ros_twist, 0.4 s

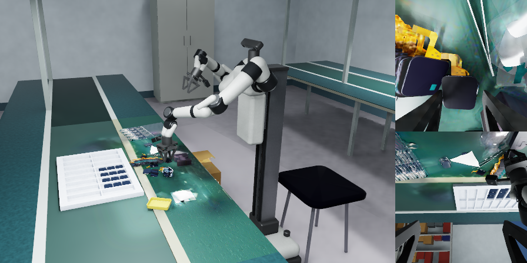R 274 -247 341, 55 1 -83, 1 100 1, 89. L 451 -50 16, -1 0 -100, -90 -43 1, 43. Camera 926 1692 829, -33 -88 -34, -94 35 0

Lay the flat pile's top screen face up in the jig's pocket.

right_twist: {linear: {x: 0.000, y: 0.000, z: 0.000}, angular: {x: 0.00, y: 0.00, z: 0.00}}
right_gripper: {position: 0.089}
left_twist: {linear: {x: -0.001, y: -0.001, z: 0.000}, angular: {x: 0.00, y: -0.01, z: 0.00}}
left_gripper: {position: 0.044}
